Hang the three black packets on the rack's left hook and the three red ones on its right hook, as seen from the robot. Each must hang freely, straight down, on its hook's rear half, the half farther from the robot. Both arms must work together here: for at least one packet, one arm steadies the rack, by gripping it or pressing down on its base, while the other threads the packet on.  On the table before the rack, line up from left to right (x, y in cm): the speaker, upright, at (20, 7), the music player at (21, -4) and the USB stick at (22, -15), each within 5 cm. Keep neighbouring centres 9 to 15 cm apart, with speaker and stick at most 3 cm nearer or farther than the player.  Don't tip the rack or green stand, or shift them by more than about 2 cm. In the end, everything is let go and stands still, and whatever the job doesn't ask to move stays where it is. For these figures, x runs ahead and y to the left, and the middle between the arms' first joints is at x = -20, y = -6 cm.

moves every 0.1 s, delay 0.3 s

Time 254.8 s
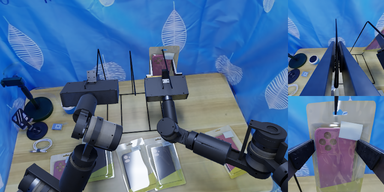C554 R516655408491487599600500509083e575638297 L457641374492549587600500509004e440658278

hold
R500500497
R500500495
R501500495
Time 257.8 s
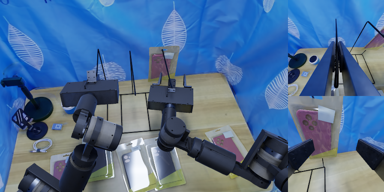C554 R529662393517517597598492484085e578649293 L457641374492549587600500509004e440658278

R523523480479504499500e497512492
R523523478478503499500e496511492
R523523475478501500500e497511492
R522523474478499501500e499512492
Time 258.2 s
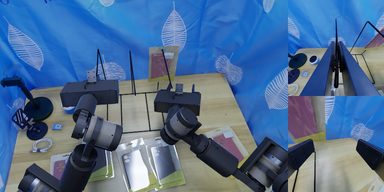C554 R538670386526542587596483479085e577654290 L457641374492549587600500509004e440658278

R522522473478497501500e498511492
R521521472479496502500e499511492
R520520471480495503500e499511492
R519519471482493504500e499511492
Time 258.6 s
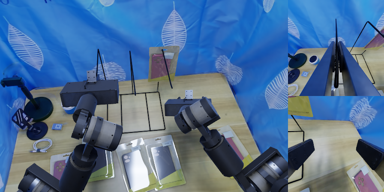C554 R548680375527568568596475487085e575658287 L457641374492549587600500509004e440658278

R519518470483493505500e500511492
R518516470484493506500e500509493
R516514471486492506500e500508493
R515513472487491506500e500508493
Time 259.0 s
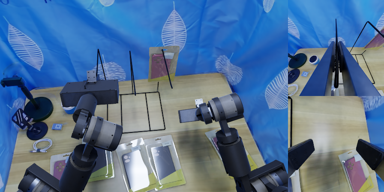C554 R557688363519586548597477504085e575662284 L457641374492549587600500509004e440658278

R514511473489492506500e501507494
R513509475491493506500e501507494
R512508476492493506500e501507494
R511507478493493506500e501506495
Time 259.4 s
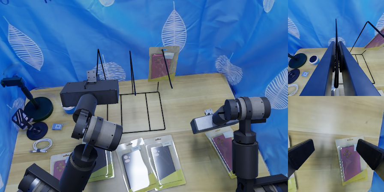C554 R564694351506595530597487521085e575666281 L457641374492549587600500509004e440658278

R510506480495494505500e501506495
R508505483496495504500e501505495
R506504486497495503500e501504497
R505503489498496503500e501503497
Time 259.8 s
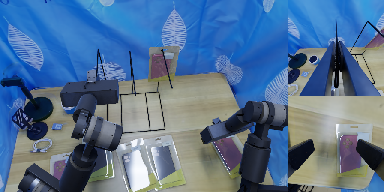C554 R569697342495598520595498532085e575668279 L457641374492549587600500509004e440658278

R504502491498498502500e501502498
R502501495e501501499
Re500500500
hold
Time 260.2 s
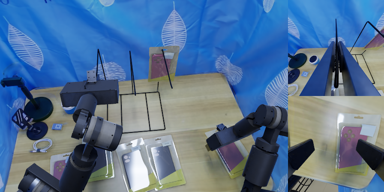C554 R571698336490598515592504539085e576670277 L457641374492549587600500509004e440658278

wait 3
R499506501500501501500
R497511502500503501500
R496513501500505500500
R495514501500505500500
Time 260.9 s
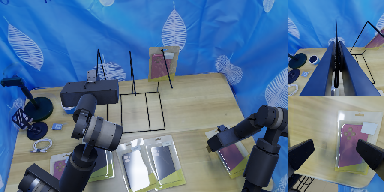C554 R572699335489598514592504539085e576670277 L457641374492549587600500509004e440658278

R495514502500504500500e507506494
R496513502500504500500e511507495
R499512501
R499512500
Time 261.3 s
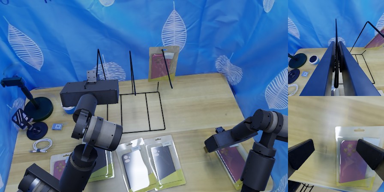C554 R570704336489598515595505532085e575672273 L457641374492549587600500509004e440658278

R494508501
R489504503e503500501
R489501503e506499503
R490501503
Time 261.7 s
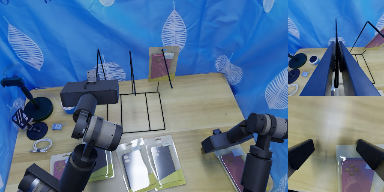C554 R569709337490598516595505529085e577674271 L457641374492549587600500509004e440658278

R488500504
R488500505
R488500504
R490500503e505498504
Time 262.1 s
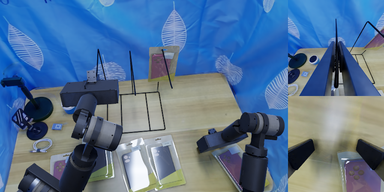C554 R565710338490598515596505529085e577674272 L457641374492549587600500509004e440658278

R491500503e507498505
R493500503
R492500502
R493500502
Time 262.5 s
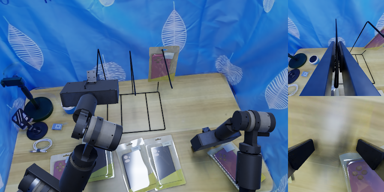C554 R560710339490598515596505529085e576673273 L457641374492549587600500509004e440658278

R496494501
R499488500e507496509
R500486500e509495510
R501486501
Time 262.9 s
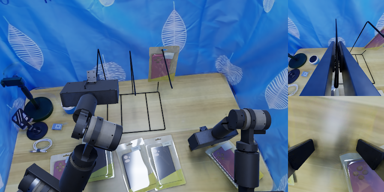C554 R557710340490598515595505529085e576672274 L457641374492549587600500509004e440658278

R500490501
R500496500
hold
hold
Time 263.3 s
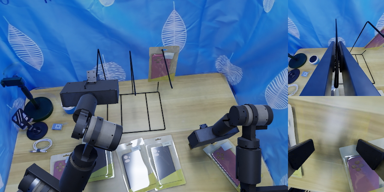C554 R557705340490598515595505530085e577670277 L457641374492549587600500509004e440658278

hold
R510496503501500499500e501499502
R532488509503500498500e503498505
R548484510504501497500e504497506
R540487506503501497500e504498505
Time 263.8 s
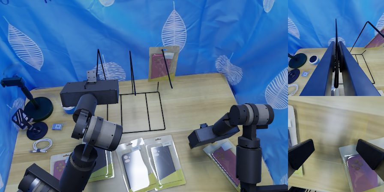C554 R557704340490598515595505530085e578670277 L457641374492549587600500509004e440658278

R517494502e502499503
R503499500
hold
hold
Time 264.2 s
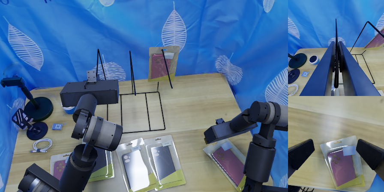C554 R572699343494598520595500530085e579669279 L457641374492549587600500509004e440658278

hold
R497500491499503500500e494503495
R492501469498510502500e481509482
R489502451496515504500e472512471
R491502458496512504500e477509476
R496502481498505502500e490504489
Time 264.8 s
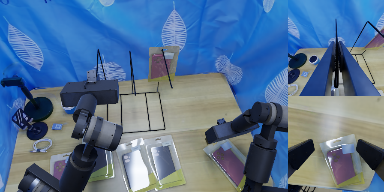C554 R572698340494598520597500526085e577670278 L457641374492549587600500509004e440658278

R499501496
hold
hold
hold
